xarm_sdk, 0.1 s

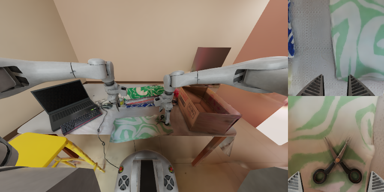R 366 -143 69, 2 0 -100, 97 24 2, 119. L 377 230 150, 16 0 -99, -99 -2 -16, 43. Base. Camera -113 27 593, 83 0 -55, 0 -100 1
right.set_servo_cartesian([366.3, -142.7, 68.5, 178.7, 0.5, 103.9])
right.set_gripper_position(844)
left.set_servo_cartesian([376.6, 230.4, 150.4, -170.9, -0.4, -89.1])
left.set_gripper_position(301)
base.move(0.0, 0.0, 0.0)

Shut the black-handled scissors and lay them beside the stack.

right.set_servo_cartesian([370.6, -141.4, 65.3, 178.8, 0.5, 104.3])
left.set_servo_cartesian([376.4, 230.4, 150.3, -170.9, -0.4, -89.0])
base.move(-0.1, 0.0, 0.0)
